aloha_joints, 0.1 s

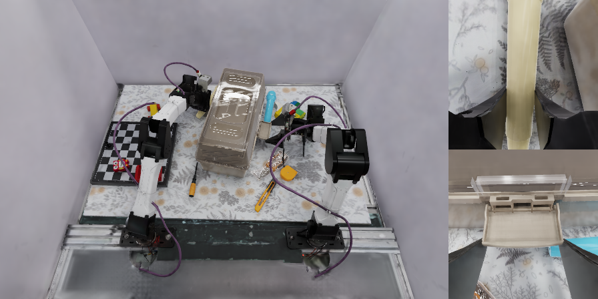R joints -3 113 62 7 -74 -42, 416 -165 86, 24 95 -20, 97 -25 -2, 89. L joints -13 149 127 -24 15 7, 611 121 22, 60 -40 -69, -47 -88 10, 32. Camera -190 -3 947, 52 3 -86, 1 -100 -2
[-0.235, 2.593, 2.211, -0.426, 0.258, 0.119, 0.35, -0.044, 1.976, 1.081, 0.121, -1.290, -0.727, 0.97]

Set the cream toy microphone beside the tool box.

[-0.234, 2.591, 2.223, -0.440, 0.258, 0.119, 0.00, -0.044, 1.976, 1.081, 0.121, -1.290, -0.727, 0.84]
